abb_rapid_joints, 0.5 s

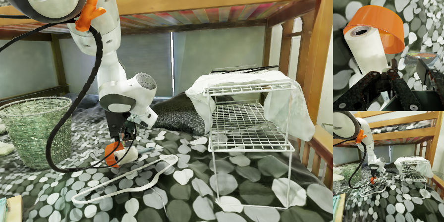R joints -32 40 56 -128 28 161 -6, 500 323 143, -4 66 -75, 13 75 65, 35. Camera 221 -488 492, 50 82 -29, 84 -54 -5
MoveAbsJ [-31.8,39.7,55.7,-128.4,28.1,161.2,-6.4], vmax, fine, tool0;
g_MoveTo 34.5;

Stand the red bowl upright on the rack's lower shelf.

MoveAbsJ [-24.7,44.7,51.8,-125.3,27.4,165.3,-6.1], vmax, fine, tool0;
g_MoveTo 34.1;
